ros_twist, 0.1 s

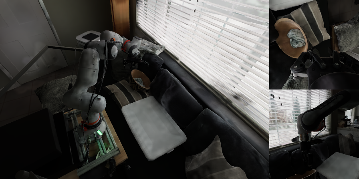R 500 469 417, -26 15 -95, -90 32 30, 66. Camera 38 -546 1257, 33 60 -73, 88 -48 0

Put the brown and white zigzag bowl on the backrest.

twist: {linear: {x: 0.065, y: -0.006, z: -0.037}, angular: {x: -0.05, y: -0.04, z: 0.02}}
gripper: {position: 0.066}
